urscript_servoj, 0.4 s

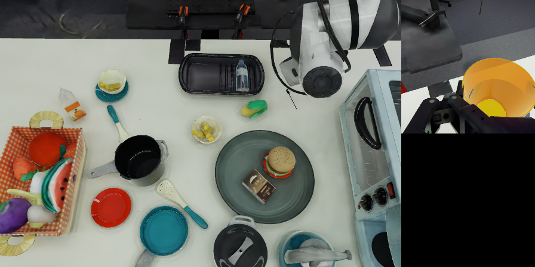R joints 20 39 -1 -105 33 92 23, 360 282 120, -81 31 -51, 36 93 -1, 76. Camera 972 -54 749, -45 0 -89, 1 100 0
servoj([0.3430, 0.6727, -0.0118, -1.8284, 0.5805, 1.6007, 0.4095])
rq_move(35)

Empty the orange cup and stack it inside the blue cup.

servoj([0.3386, 0.7161, -0.0051, -1.7775, 0.5850, 1.5907, 0.3939])
rq_move(136)
